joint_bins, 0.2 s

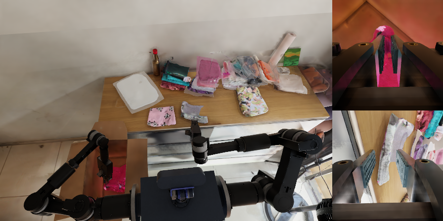R joints 35 70 -114 72 97 8, 417 -142 372, 79 -10 -60, 59 -8 80, 31. L joints 6 13 -117 88 -110 4, 186 432 132, -39 19 -90, 68 72 -13, 9. Camera -86 49 1345, 54 -3 -84, -9 -100 -2

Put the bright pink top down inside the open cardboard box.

128 128 128 128 128 128 102 129 127 127 129 128 128 0
